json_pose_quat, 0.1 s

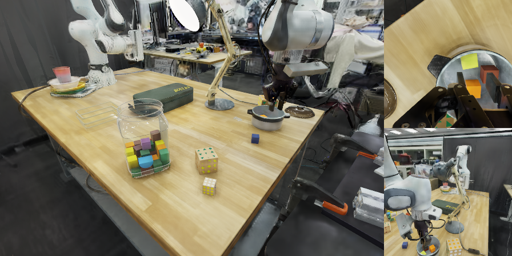R 426 -182 88, 1 1 -100, 44 90 1, 33. Camera 115 524 395, 65 -58 -49, -67 -74 -2
{"arm": {"position": [0.426, -0.182, 0.088], "rotation": [0.004, 0.227, 0.974, 0.005], "gripper": 0.033}}

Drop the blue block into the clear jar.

{"arm": {"position": [0.422, -0.132, 0.130], "rotation": [-0.028, 0.329, 0.944, 0.018], "gripper": 0.052}}
